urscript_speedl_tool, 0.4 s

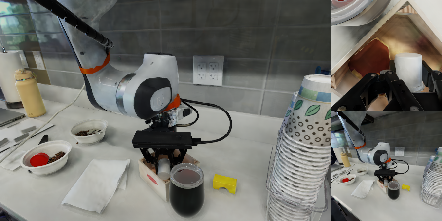R -20 408 470, -1 100 0, -100 -1 9, 36. Camera 441, -2 41 91, 100 4 0

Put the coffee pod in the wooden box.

speedl(in_tool([0.007, 0.006, -0.030, -0.02, 0.03, -0.01]), a=5)
rq_move(92)
